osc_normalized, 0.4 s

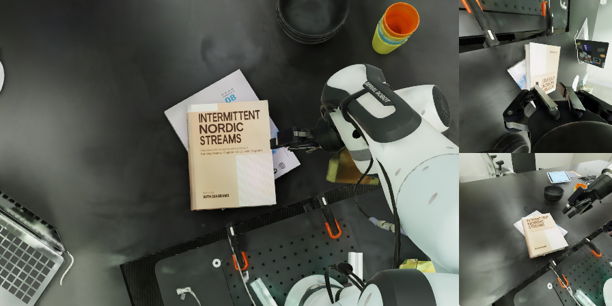R 347 -22 159, 16 62 -77, 17 75 64, 55. Camera 179 144 1190, 18 -5 -98, -28 -96 0

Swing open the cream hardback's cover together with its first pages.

[0.006, 0.026, -0.134, 0.118, -0.013, 0.000, -0.21]
